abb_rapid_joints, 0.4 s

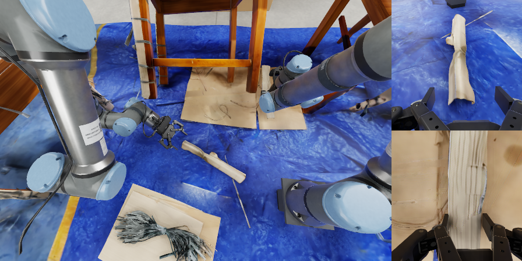R joints -67 -124 -126 -13 88 18, 516 -365 48, 12 1 -99, 7 -100 0, 53. L joints -91 -130 -146 -23 41 126, 224 91 51, -34 -74 -57, -91 42 0, 88. Camera -12 -47 812, 37 9 -92, 11 -99 -5
T_ROB_R: MoveAbsJ [-66.7,-123.9,-126.1,-13.0,87.8,18.4], vmax, fine, tool0;
T_ROB_R: g_MoveTo 52.7;
T_ROB_L: MoveAbsJ [-91.5,-130.0,-146.3,-23.0,40.7,125.7], vmax, fine, tool0;
T_ROB_L: g_MoveTo 87.6;

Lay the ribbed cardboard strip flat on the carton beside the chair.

T_ROB_R: MoveAbsJ [-67.1,-125.9,-125.3,-12.4,88.2,18.0], vmax, fine, tool0;
T_ROB_R: g_MoveTo 12.5;
T_ROB_L: MoveAbsJ [-95.9,-132.8,-145.0,-17.4,39.6,120.5], vmax, fine, tool0;
